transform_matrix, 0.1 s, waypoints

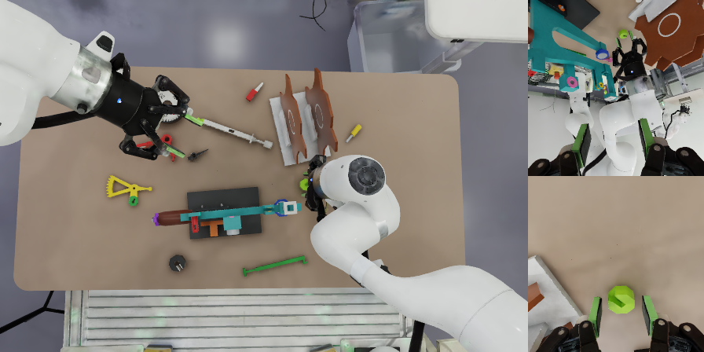R 535 -167 24, 2 14 -99, -99 11 0, 45. L 600 106 350, -31 -70 -65, 87 -49 11, 53. Camera 476 10 1020, 8 -6 -99, 0 -100 6
right matrix: -0.105 -0.994 0.015 0.535 -0.985 0.106 0.139 -0.167 -0.139 0.000 -0.990 0.024; gripper: 0.045
left matrix: 0.393 0.866 -0.309 0.600 0.525 -0.487 -0.698 0.106 -0.755 0.112 -0.646 0.350; gripper: 0.053

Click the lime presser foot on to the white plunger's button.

right matrix: -0.103 -0.994 0.028 0.535 -0.985 0.106 0.137 -0.166 -0.140 -0.013 -0.990 0.016; gripper: 0.046
left matrix: 0.390 0.867 -0.309 0.600 0.523 -0.485 -0.701 0.106 -0.758 0.112 -0.643 0.351
